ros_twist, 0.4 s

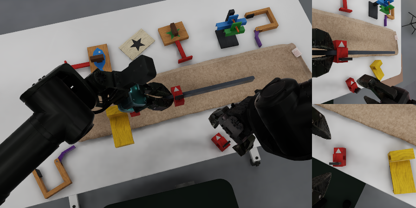R 305 -178 72, 0 0 -100, -90 -43 0, 70. L 435 -48 126, 1 -72 -69, -100 -1 0, 10. Camera 170 50 856, 33 -8 -94, -23 -97 0

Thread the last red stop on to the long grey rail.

right_twist: {linear: {x: -0.006, y: -0.001, z: -0.013}, angular: {x: 0.00, y: 0.00, z: 0.01}}
right_gripper: {position: 0.070}
left_twist: {linear: {x: 0.000, y: 0.000, z: 0.000}, angular: {x: 0.00, y: 0.00, z: 0.00}}
left_gripper: {position: 0.000}
